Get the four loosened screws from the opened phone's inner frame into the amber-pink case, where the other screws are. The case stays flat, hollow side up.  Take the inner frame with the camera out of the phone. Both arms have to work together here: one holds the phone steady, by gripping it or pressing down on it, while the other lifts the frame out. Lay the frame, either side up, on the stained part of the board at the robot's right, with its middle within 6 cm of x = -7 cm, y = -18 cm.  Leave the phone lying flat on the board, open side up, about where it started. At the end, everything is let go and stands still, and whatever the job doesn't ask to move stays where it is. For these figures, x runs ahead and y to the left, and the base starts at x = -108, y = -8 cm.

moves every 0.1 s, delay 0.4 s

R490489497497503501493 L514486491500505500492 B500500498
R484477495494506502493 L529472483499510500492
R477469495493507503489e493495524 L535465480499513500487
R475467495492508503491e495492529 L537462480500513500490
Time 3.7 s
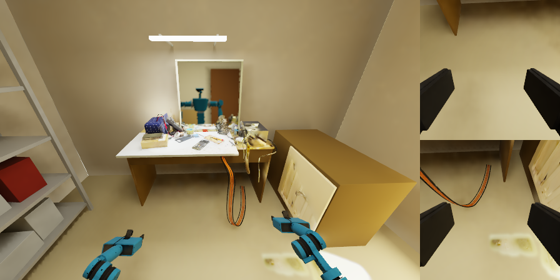C526 R600696388499565576600502500072e609658257 L396710369500567574600502499072e390660237 E500526

R475465497493507502488 L538462481500513500486
R476466496493507503490 L539461481499514500489
R476467495493507503488 L538460482499514501486
R475466495493507503491 L537462480500516504489
R475467495493507503488e484467525 L531464478500518503487e431400585
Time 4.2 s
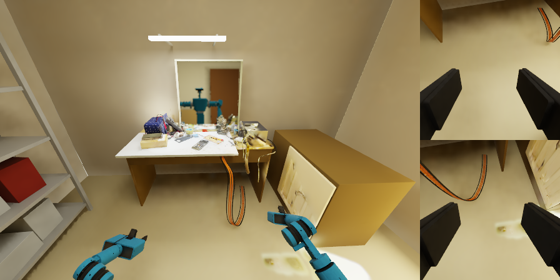C526 R589682383505577564599505486055e602654267 L413693359515569570597502477050e375653242 E500526

R486479499496504501491e501471512 L514476482499511504490e478443534
R488479498496504501500 L518476491500509501495
R492485497497504501500 L519479493499506500500
R488480498496504501491 L521476493500507499490
R493485496496504501491e503475509 L519479493500506499490
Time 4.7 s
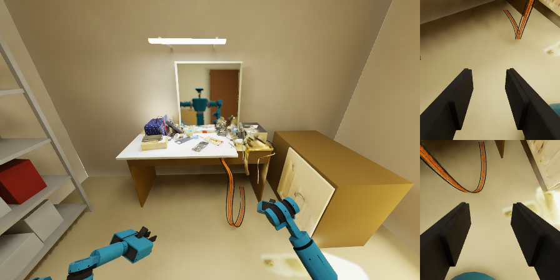C527 R576670380508584554596508473037e590648279 L430679353531570564589503454030e338628273 E500526

R487479498496504502500e502471513 L522477493500507500496
R495486497496503500500 L519480493499505500500
R488479498496504501492 L523475494499507499490
R491485497496504501492 L519480494500506500490
R487479498496504501500e499472513 L522475495500507500495
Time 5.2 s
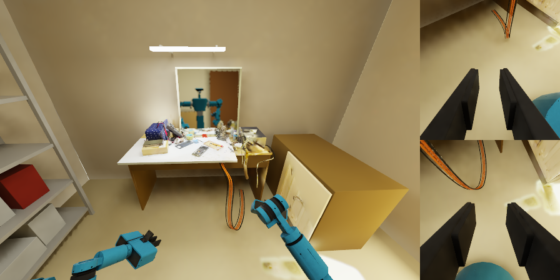C526 R570673378509588547594508467029e588645284 L439679350538571560583503444020e341628275 E500526

R492486497497504501500e507476511 L519480494499506500500
R489478499497504501493 L523473495499507499500
R494486497496504501494 L519480495500506500500
R487479498496504502500 L523474496500507500500
R492485497496503501500e502477511 L519480495499506500500
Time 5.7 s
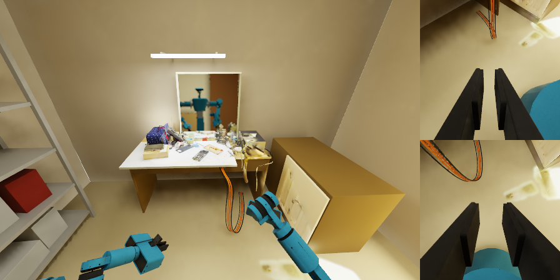C526 R561675377509591540591508460022e584642289 L449680346544573553575502434010e346633277 E500526

R487479498496504501500e501471515 L523473495500507499500
R483472496493507501500 L534464492500512500500
R478467494493507502500 L538458493499513500500
R476466494493507503500 L540455495499513499500
R477467494492507503500e489463522 L540456496499513499500e533485525
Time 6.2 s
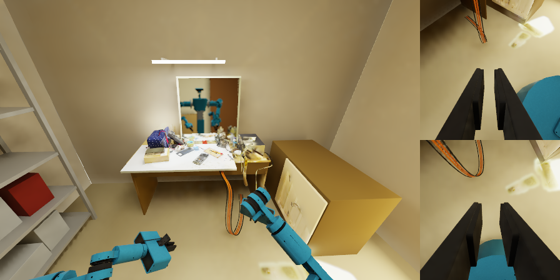C526 R552677370510595531588506453017e577639289 L455679340550573546566502425010e348635278 E500526

R477466495493507503500e492468526 L540456497500514500500e537491530
R482472498495506502500 L533464499500511500500
R486479498496505501500 L527471499500508499500
R492488500498502501500 L514483500501505499500e518501506
R499495501e506495507 L505493501e511507496
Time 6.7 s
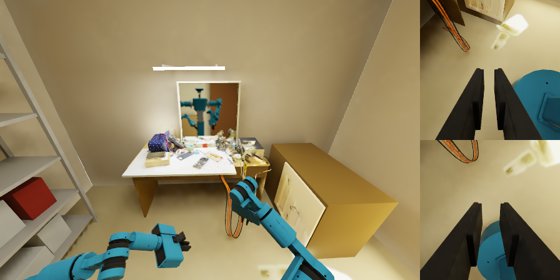C526 R544670368508599514580502441017e574630300 L481667338559575528543500410010e368636290 E500526

R502498501e507497505 L503497500
R503498502 L502498499
R502499501 L501498499
R502499502 L502498499
hold
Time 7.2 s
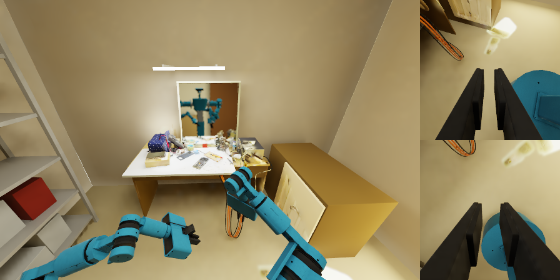C526 R539665367507599509578501438017e572624305 L488660339562575524536500407010e376635297 E500526

hold
hold
B505500501
B510501502
B515501503
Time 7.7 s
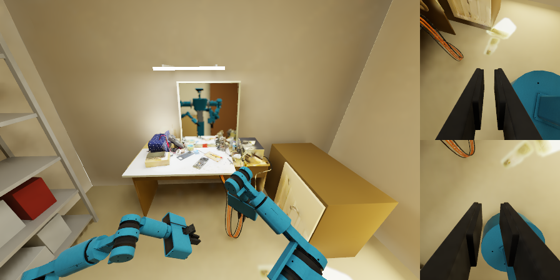C526 R540665367507599510578500438017e572624306 L488659339562575524536500407010e377635298 E500526

B518502503
B519502504
B519503504
B519503504
B519503504
B519503504
B519503504
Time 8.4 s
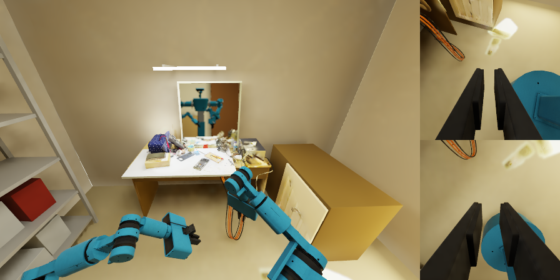C526 R538666367507599510578500437017e570625306 L486661339562575524536500407010e374636298 E500526

B518504504
B518504504
B518504504
B519503504
B519503504
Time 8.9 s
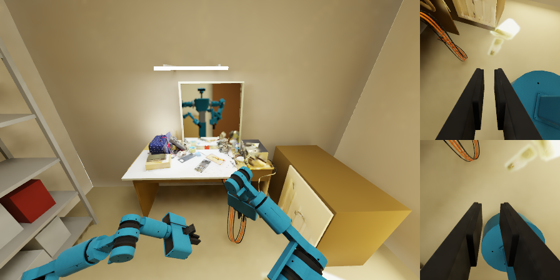C525 R540664370507599510578500437017e573623309 L489659342562575524536500407010e377634301 E500526

B519503504
B519503504
B519503504
B519503504
B519503504
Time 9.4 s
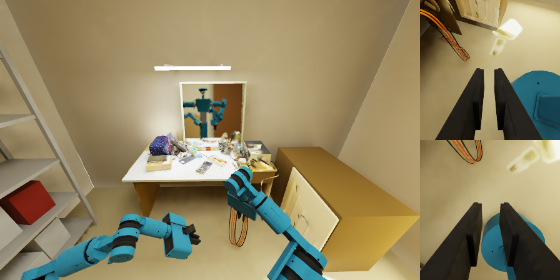C526 R540667368507599510578500437017e572626307 L488662340562575524536500407010e377638299 E500526

B519503504
B519503504
B519503504
B519504505
B519504505
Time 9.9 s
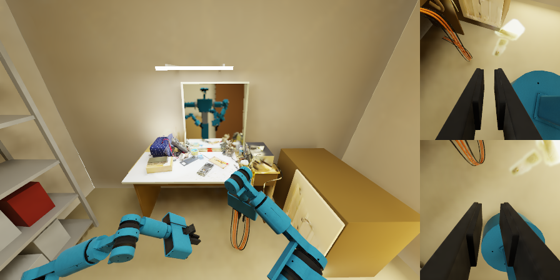C526 R539665364507599510578500437017e571625302 L487660336562575524536500407010e376636294 E500526

B519504504
B519503504
B519503504
B519503504
B519503504
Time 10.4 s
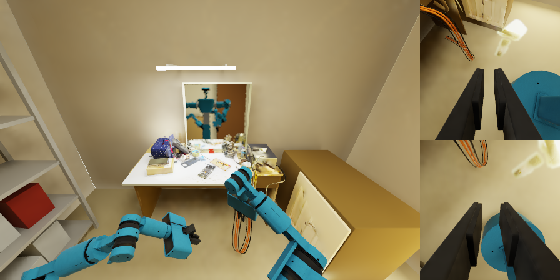C526 R545666366507599510578500437017e577625305 L493661338562575524536500407010e382636296 E500526

B519503504
B519503504
B519503504
B519503504
B519503504
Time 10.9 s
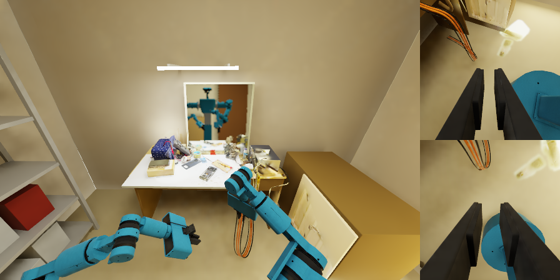C527 R536668367507599510578500437017e568627306 L484663339562575524536500407010e372639298 E500526

B519503504
B519504504
B519504504
B519504504
B519503504
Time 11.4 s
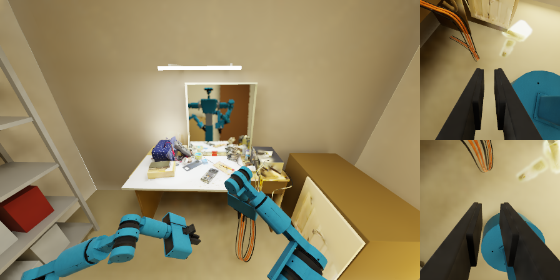C526 R539666368507599510579500438017e572625307 L488661339562575525537500407010e377636296 E500526

B519503504
B519503504
B519503504
B519503504
B519503505
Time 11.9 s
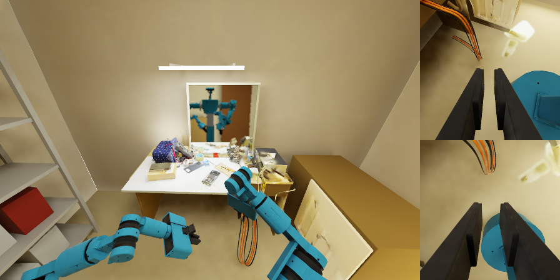C526 R539668369507599510578500437017e571627307 L487663341562575524535500406010e376638300 E500526

B519503504
B519503504
B519503504
B519503504
B519503504
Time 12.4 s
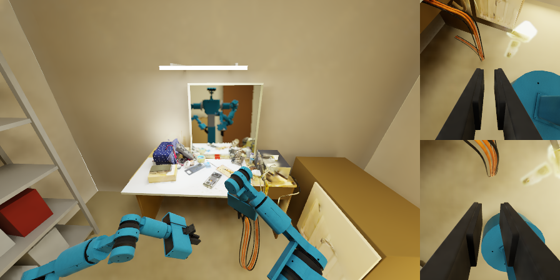C526 R534664369507599510578500438017e566624307 L482659340562575524536500407010e370635299 E500526

B519503504
B519504504
B519504505
B519504504
B519503504
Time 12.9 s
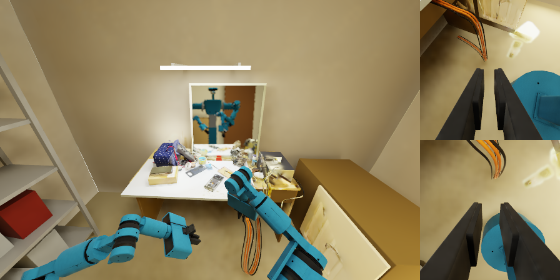C526 R540669369507599510578500437017e572628308 L488663341562575524536500407010e376639300 E500526

B519503504
B519503504
B519503504
B519503504
B519503504
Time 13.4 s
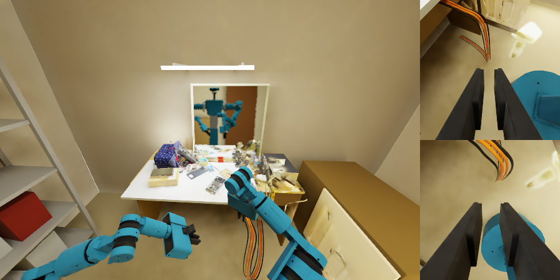C527 R539667367507599510578500437017e572626306 L487662339562575524536500407010e376638297 E500526

B519503504
B519503504
B519503504
B519503505
B519503504
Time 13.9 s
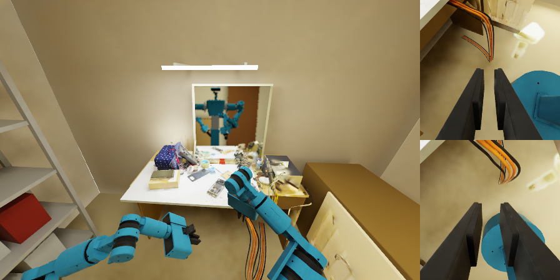C526 R542664368507599510578500438017e574624306 L490659339562575524536500407010e379635297 E500526

B519503504
B519503504
B519503504
B519503504
B519503504
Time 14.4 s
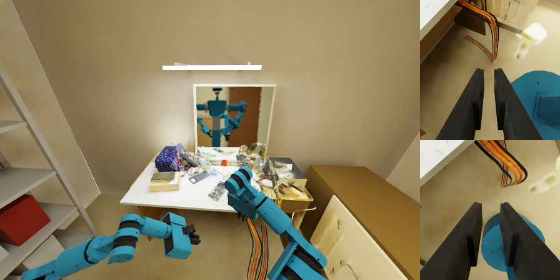C526 R544667366507599510578500437017e576626304 L492661338562575524535500406010e381637297 E500526

B519503504
B519504504
B519504504
B520504504
B520503505
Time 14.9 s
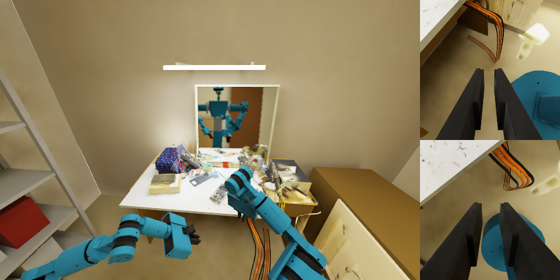C526 R537667364507599510579500439017e570626303 L485662335562575525537500407010e375638292 E500526

B520503504
B519503504
B519503504
B519503504
B519503504
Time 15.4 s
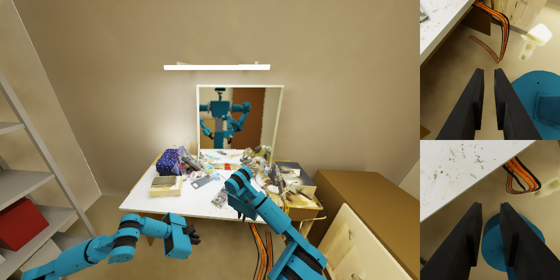C526 R540667367507599510578500437017e572626305 L488662339562575523535500406010e376637298 E500526

B519503504
B519503504
B519503504
B519503504
B519503504
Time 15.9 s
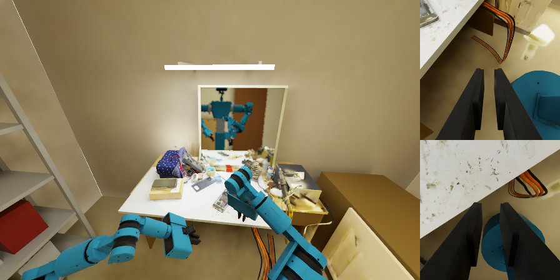C525 R538664367507599510577500436017e570623305 L486658340563575523535500406010e374634300 E500526

B519503504
B519503504
B519503504
B519503504
B519503504
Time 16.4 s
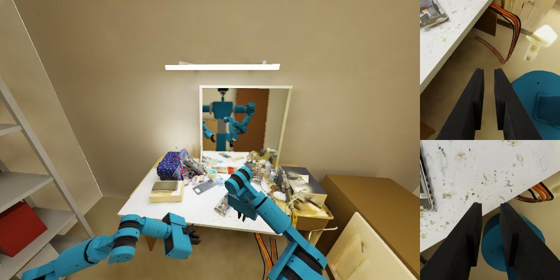C526 R536667365507599510578500437017e568626303 L484661337562575524536500407010e373637296 E500526

B519503504
B519503504
B519503504
B519503504
B519503505
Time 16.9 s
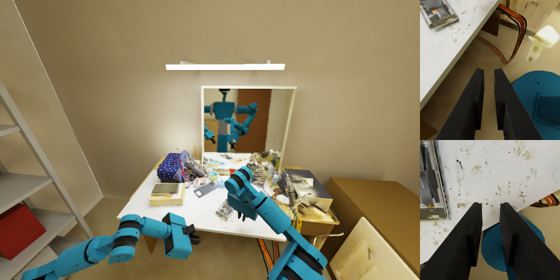C526 R541667368507599510578500438017e574626307 L490662340562575524536500407010e378637298 E500526

B519503505
B519503504
B519503504
B519503504
B519503504
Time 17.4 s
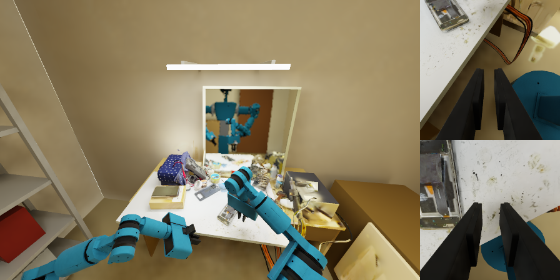C526 R539667366507599510578500437017e571626304 L487662338562575524536500407010e376638297 E500526

B519503504
B519503504
B520503504
B520504504
B520504504
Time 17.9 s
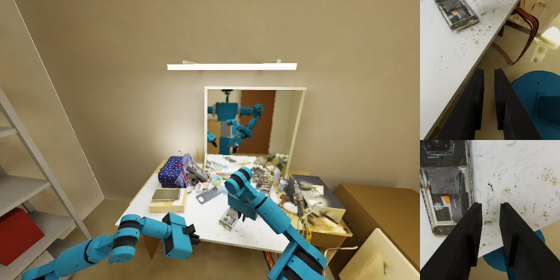C526 R539664369507599510578500438017e571623307 L487658340562575524536500407010e376634298 E500526

B519503504
B519503504
B519503504
B519503504
B519503504
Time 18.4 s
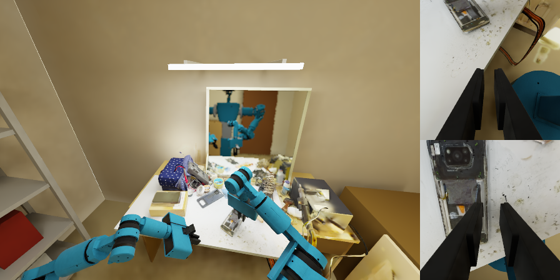C525 R538663369507599510578500437017e570622307 L486658341562575524536500407010e374633299 E500526

B519503504
B519503504
B514503503
B509502502
B505501501
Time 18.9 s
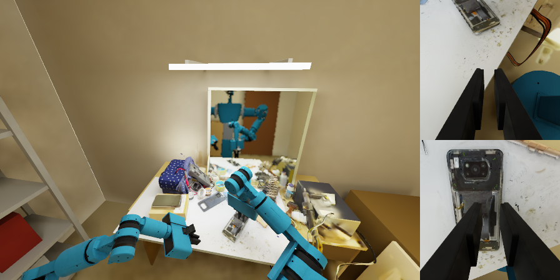C525 R538664370507599510578500438017e570624308 L486659341562575524536500407010e375635299 E500526

hold
hold
hold
hold
L505502503e506501500
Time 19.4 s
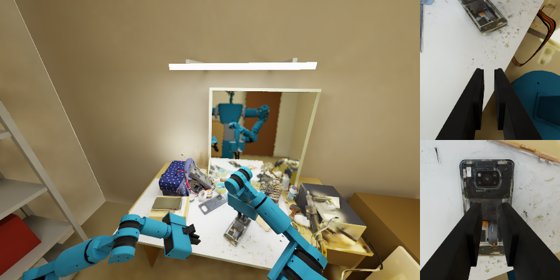C526 R540665369507599510578500438017e572624308 L488660340562575524536500407010e378636298 E500526

L519508511500499500500e521506500
L535514518e539511498
L549519520501499499500e553513496
L558521518e561511494
L558520513e563507492
L553516508498500500500e558503492
L543512503e547499493
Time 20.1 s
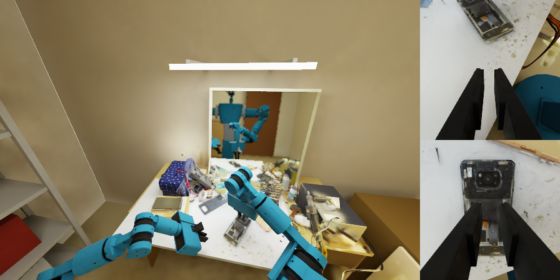C526 R540665369507599510578500438017e572624308 L501666348562574526538501407010e392639298 E500526

L527506500e528499495
L511502499e511499498
L502500499
hold
hold
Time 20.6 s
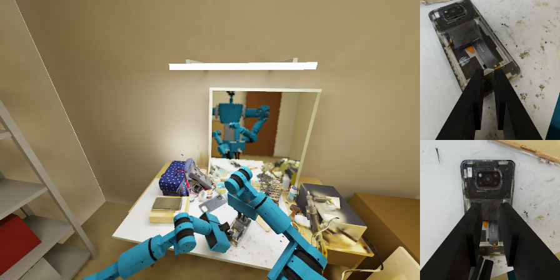C526 R540665369507599510578500438017e572624308 L526674352562574525537500407010e417642295 E500526

hold
L500500500
L500502500
L500502500
L500502500e508504491
L500502500e510505490
L501502499
L501502500
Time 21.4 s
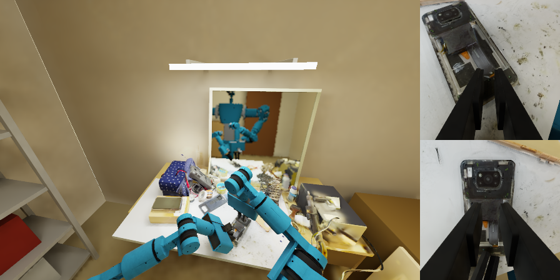C526 R540665369507599510578500438017e572624308 L526675352562574525538500407010e419642294 E500526

L500502500
L500502500
L500503500
L500500500
L500500500
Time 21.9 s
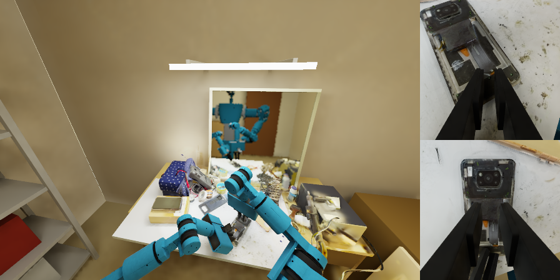C526 R540665369507599510578500438017e572624308 L526676352562574525538500407010e421643291 E500526

hold
hold
L500501500
L500502500
L499502500
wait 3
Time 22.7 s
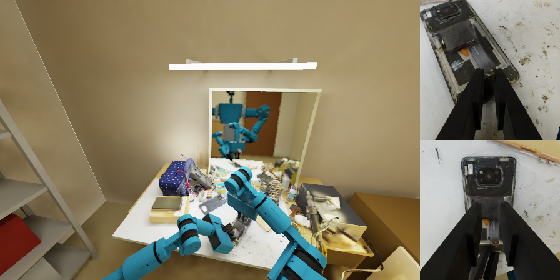C526 R540665369507599510578500438017e573625308 L527676352563574525537500407010e421643291 E500526

R508511498497497502500e510503500
R523532495491492506500e530510499
R527535495491492506500e533511499
R517518496496497502500e518506499
R504503499
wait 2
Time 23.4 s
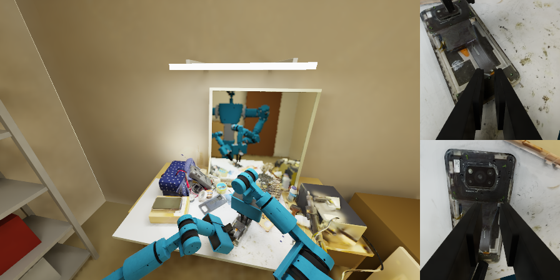C526 R547675368501600501583500445017e579626308 L527676352563574525537500407009e421643291 E500526

hold
R500501500
R499502500
R499501500
R499501499e508497504
R498502499e510497505
R501501501
R501501501500500500495
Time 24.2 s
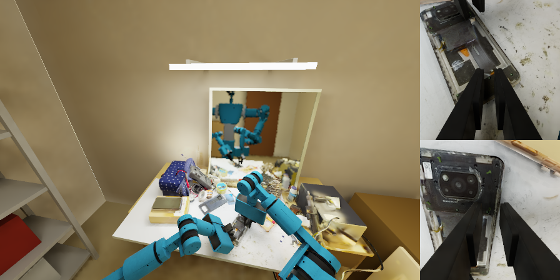C526 R548676368500600500584500445017e583628308 L527676352563574525537500407009e421643291 E500526

R500502500500500500495
hold
R500502500e509496504
Re511496505
R503501501
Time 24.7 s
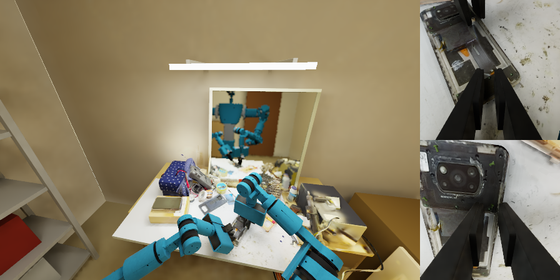C526 R547677367500600500584500445013e585627309 L527676352563574525537500407009e421643291 E500526

R501502501
hold
R500501500
R500502500
R500500500
